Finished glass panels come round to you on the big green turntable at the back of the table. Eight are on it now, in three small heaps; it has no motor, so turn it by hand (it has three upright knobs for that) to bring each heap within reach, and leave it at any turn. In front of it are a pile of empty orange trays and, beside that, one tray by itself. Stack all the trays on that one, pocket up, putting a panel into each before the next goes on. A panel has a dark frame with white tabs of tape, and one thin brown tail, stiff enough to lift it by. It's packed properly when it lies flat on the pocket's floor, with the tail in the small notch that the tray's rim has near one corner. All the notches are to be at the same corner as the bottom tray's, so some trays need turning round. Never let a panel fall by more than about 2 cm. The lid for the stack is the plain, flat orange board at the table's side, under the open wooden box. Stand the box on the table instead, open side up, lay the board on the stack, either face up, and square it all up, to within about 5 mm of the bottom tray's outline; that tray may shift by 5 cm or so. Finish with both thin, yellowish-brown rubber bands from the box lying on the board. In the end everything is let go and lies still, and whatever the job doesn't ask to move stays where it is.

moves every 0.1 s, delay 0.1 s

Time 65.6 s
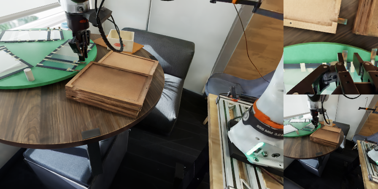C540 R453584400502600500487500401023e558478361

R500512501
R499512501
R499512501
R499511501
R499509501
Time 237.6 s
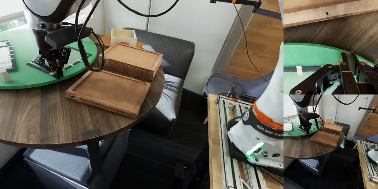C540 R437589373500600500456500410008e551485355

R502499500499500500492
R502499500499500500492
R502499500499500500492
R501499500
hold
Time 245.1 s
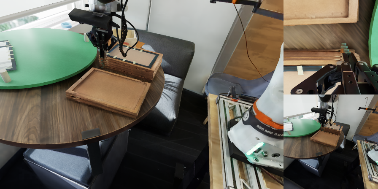C540 R472582406501600499405501532008e569467356

R501498499
R501498499
R501498500
R501498500
R501498500
R501498500
R501498500
R502499500
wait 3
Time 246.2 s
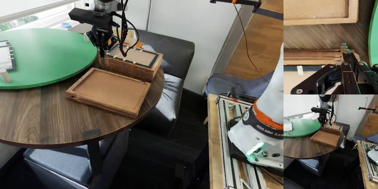C540 R472581406500600499405501532008e570467356

hold
R500500500500499499514
R500500500500499499514
R500500500500499499514
R500500500500499499506
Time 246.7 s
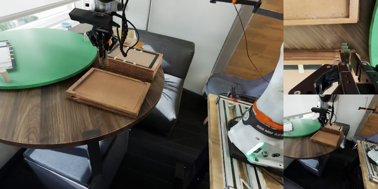C540 R472581406500600499405501532022e570467356

hold
hold
hold
hold
hold
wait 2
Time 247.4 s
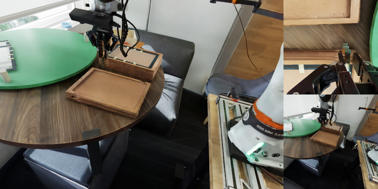C540 R472581405501600499405501531022e570467356

hold
hold
hold
hold
hold
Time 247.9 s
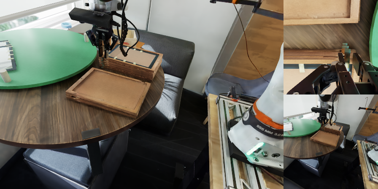C540 R472581406501600499405502531022e570467356

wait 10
R500492500
R500484500
R503479485502489500500
R505475470504478499500
R510480449506464497500
R515485434507455496500
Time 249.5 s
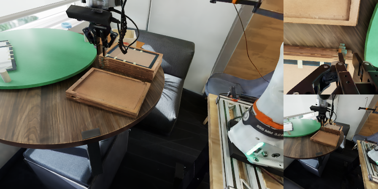C540 R470576401503600504401502515022e571465354

R520492427507450494500
R523495426506448494500
R523496429506447493500
R523496432505447492500
R522497433505446490500
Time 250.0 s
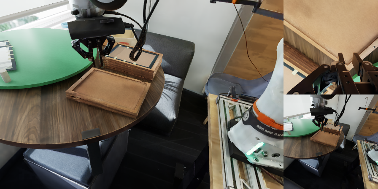C540 R473575373507599516413514452022e576461346

R522497434505447489500
R521497439504450488500
R520496444504454487500
R518496459503464490500
R515496472502473492500
